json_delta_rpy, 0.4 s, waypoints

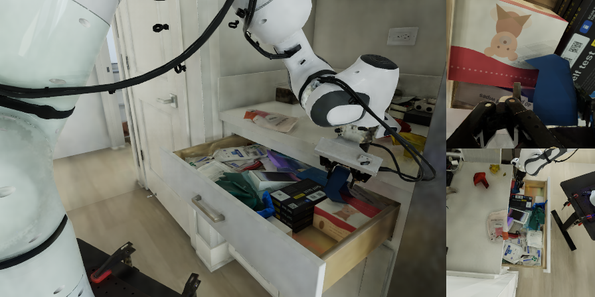R 606 -329 -55, 32 12 -94, 15 97 17, 57. Camera -122 -368 316, 81 45 -38, 48 -88 -3

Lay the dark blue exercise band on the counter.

{"arm": {"position": {"x": 3.1, "y": -1.3, "z": -0.3}, "rotation": {"roll": -0.1, "pitch": -0.5, "yaw": -0.5}, "grip": 0.21}}
